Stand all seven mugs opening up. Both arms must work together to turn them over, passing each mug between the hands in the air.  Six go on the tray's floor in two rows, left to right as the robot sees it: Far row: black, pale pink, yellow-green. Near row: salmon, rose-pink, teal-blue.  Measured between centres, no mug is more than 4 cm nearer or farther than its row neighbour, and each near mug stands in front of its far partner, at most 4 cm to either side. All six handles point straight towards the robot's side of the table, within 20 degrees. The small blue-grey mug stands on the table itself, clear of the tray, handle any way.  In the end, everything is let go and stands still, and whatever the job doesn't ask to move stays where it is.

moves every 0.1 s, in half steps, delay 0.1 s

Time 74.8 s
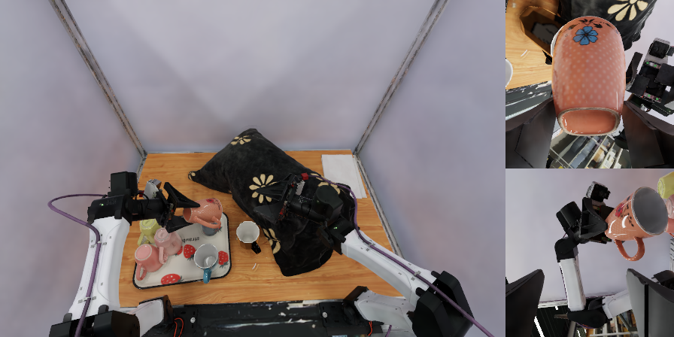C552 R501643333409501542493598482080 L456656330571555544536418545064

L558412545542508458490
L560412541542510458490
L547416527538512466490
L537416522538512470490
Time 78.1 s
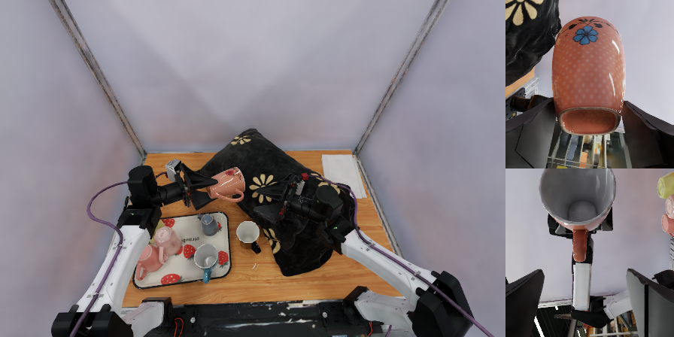C552 R501643333409501542493598482080 L471641342586514550507402516064

L500504502
L500504502
L500504500
hold
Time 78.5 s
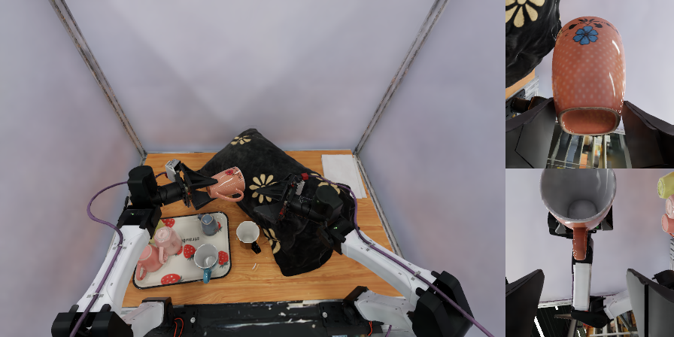C552 R501643333409501542493598482080 L471641342585515550507402516064

R472494492500502498500
R445486487502504496500
R422482490502504496500
R412484493504504496500
R435496512504508496460
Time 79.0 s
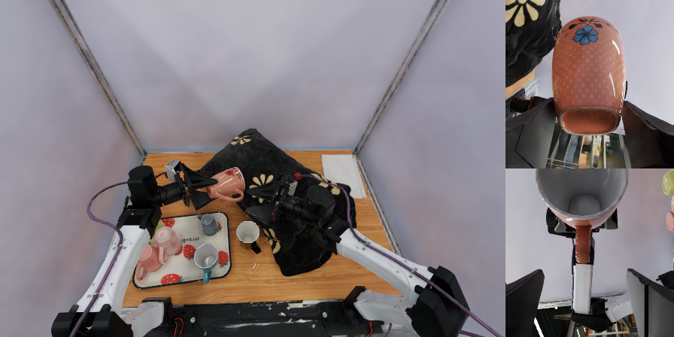C552 R491640331409502541494598483080 L471641342585515550507402517064

R455504520502508496460
R473504517502506496472
R481496509
R486492499504502500460
